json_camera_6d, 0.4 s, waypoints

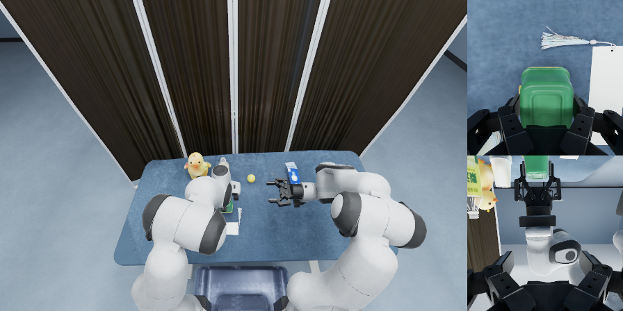R 170 176 1051, -100 1 2, -1 77 -63, 85. L -49 267 1202, 3 62 78, -2 78 -62, 63. Camera 1168, -2 -63 -77
{"right": {"position": [0.170, 0.176, 1.051], "rotation": [0.017, 0.632, 0.775, -0.006, 0.775, -0.632], "gripper": 0.085}, "left": {"position": [-0.049, 0.267, 1.202], "rotation": [0.999, -0.002, -0.033, -0.019, 0.785, -0.620], "gripper": 0.063}}

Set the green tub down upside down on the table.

{"right": {"position": [0.170, 0.176, 1.051], "rotation": [0.019, 0.631, 0.775, -0.005, 0.775, -0.631], "gripper": 0.085}, "left": {"position": [-0.053, 0.270, 1.225], "rotation": [1.000, -0.001, -0.020, -0.011, 0.774, -0.634], "gripper": 0.023}}
